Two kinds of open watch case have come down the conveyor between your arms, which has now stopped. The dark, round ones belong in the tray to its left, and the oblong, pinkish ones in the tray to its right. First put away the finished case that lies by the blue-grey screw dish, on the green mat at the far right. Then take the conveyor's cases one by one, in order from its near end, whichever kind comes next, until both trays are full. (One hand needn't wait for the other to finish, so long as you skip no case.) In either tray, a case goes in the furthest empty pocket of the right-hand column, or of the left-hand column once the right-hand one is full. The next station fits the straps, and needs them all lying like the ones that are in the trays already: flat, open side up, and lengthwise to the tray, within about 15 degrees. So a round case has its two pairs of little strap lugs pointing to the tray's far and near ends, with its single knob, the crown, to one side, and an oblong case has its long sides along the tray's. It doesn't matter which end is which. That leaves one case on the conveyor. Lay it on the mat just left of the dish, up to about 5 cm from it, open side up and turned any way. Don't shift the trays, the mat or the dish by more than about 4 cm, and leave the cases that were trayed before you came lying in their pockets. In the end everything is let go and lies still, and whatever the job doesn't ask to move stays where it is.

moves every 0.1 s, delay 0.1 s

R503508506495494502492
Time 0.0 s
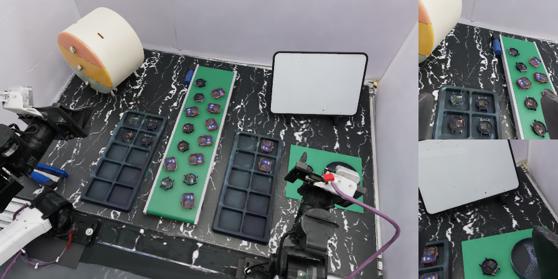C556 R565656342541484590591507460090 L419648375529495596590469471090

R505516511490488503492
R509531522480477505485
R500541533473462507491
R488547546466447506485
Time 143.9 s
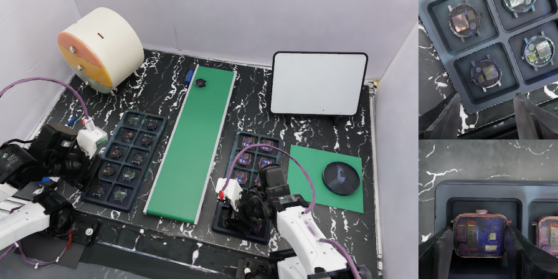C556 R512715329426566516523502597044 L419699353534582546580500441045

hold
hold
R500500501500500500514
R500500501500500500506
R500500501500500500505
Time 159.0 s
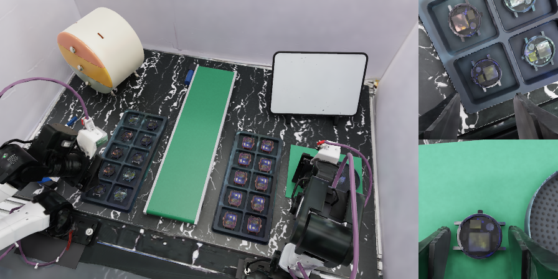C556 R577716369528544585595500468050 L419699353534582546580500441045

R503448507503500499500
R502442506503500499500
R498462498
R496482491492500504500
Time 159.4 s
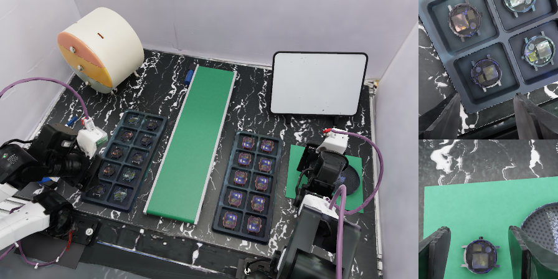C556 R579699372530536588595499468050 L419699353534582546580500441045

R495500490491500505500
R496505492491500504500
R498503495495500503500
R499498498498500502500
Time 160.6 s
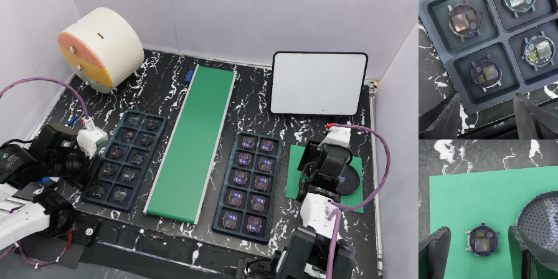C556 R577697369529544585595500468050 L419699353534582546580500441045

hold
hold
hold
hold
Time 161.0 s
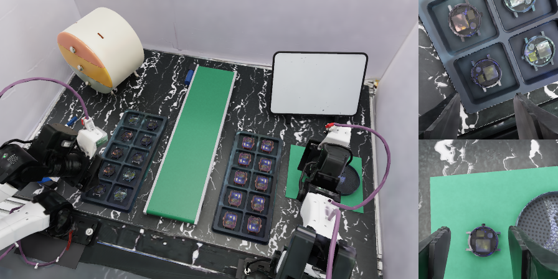C556 R577697369528544585595500468050 L419699353534582546580500441045

hold
hold
hold
hold
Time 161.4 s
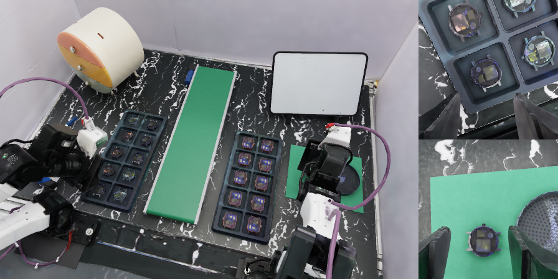C556 R577697369528544585595500468050 L419699353534582546580500441045

hold
hold
hold
hold
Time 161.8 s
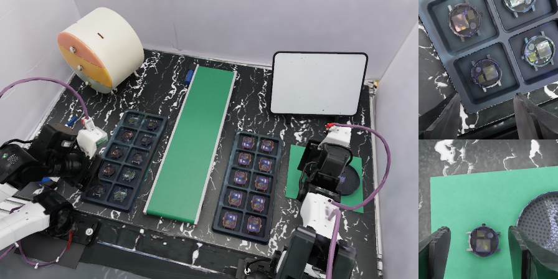C556 R577697369528544585595500468050 L419699353534582546580500441045

hold
hold
hold
hold
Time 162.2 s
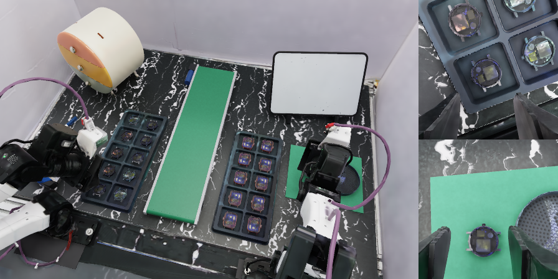C556 R577697369528544585595500468050 L419699353534582546580500441045

done
